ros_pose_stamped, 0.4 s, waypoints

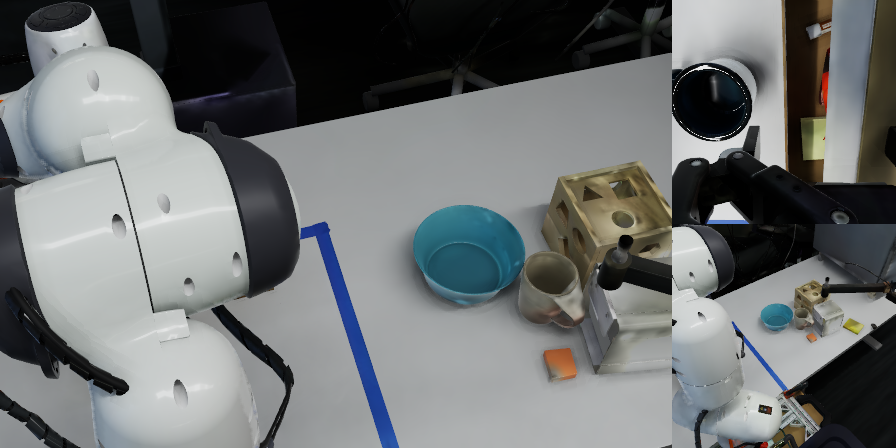R 524 32 223, -1 1 -100, 100 -2 -1, 89. Camera -249 -48 1129, 59 -18 -79, -29 -96 0
pose: {position: {x: 0.5242, y: 0.0320, z: 0.2225}, orientation: {x: -0.715, y: -0.699, z: 0.000, w: 0.010}}
gripper: {position: 0.0892}

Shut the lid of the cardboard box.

pose: {position: {x: 0.4902, y: 0.0285, z: 0.1406}, orientation: {x: -0.712, y: -0.703, z: 0.001, w: 0.003}}
